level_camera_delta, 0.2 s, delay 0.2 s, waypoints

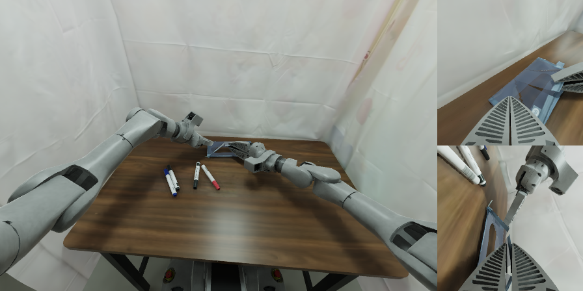R 60 509 641, -69 18 70, 1 -97 25, 8. L -37 529 687, 54 66 52, 69 1 -72, 0. Base. Camera 567, 0 62 78, 100 0 0

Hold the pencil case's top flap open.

R498503498499500499494 L499497496498499500500 B500500500
